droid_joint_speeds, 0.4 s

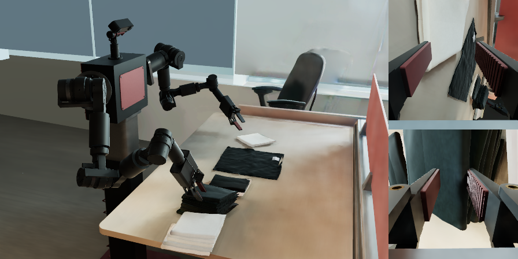R joints -82 70 146 -101 66 123 12, 495 -384 111, 18 54 -83, -7 -83 -56, 32. L joints 94 91 -145 -96 -79 78 -18, 424 544 71, 68 -60 -42, 31 -28 91, 53. Camera 936 -1677 868, -32 88 -34, 94 34 0

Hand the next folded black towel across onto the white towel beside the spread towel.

[-0.04, -0.01, 0.02, 0.03, 0.01, -0.01, -0.06, 0.84, 0.00, 0.00, 0.00, 0.00, 0.00, 0.00, 0.00, 0.36]
